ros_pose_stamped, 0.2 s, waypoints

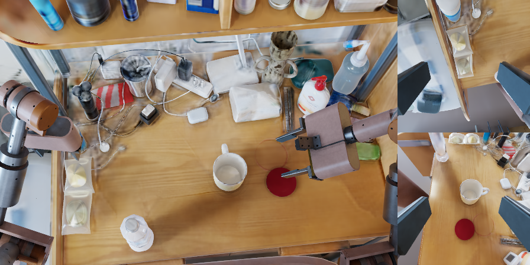R 372 -186 248, 0 71 -70, 100 0 1, 78. L 433 328 229, -3 -3 -100, -19 -98 4, 78. Camera 37 39 1306, 36 -3 -93, -9 -100 0
right_pose: {position: {x: 0.3719, y: -0.1861, z: 0.2484}, orientation: {x: -0.651, y: -0.654, z: -0.274, w: 0.270}}
right_gripper: {position: 0.0778}
left_pose: {position: {x: 0.4326, y: 0.3281, z: 0.2290}, orientation: {x: 0.995, y: -0.098, z: -0.015, w: 0.017}}
left_gripper: {position: 0.0780}

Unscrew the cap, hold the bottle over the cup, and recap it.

right_pose: {position: {x: 0.3727, y: -0.1861, z: 0.2491}, orientation: {x: -0.652, y: -0.655, z: -0.272, w: 0.268}}
left_pose: {position: {x: 0.3971, y: 0.2541, z: 0.2461}, orientation: {x: 0.977, y: -0.210, z: -0.025, w: 0.021}}
